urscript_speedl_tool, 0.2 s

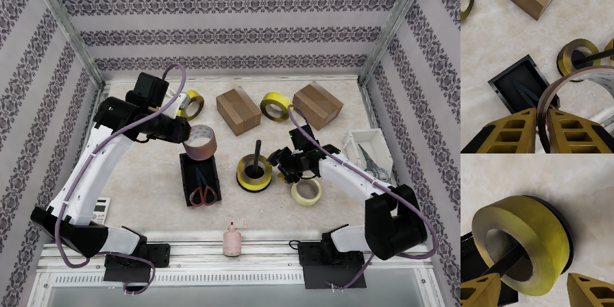R 143 871 431, -45 85 26, 65 52 -56, 47. L -135 656 439, 39 84 37, 89 -24 -40, 7. Camera 961, -1 87 49, 100 1 0

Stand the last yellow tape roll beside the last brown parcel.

speedl(in_tool([-0.023, 0.004, 0.005, 0.01, -0.12, 0.12]), a=5) # right
rq_move(124) # right
speedl(in_tool([0.000, 0.000, 0.000, 0.00, 0.00, 0.00]), a=5) # left
rq_move(255) # left
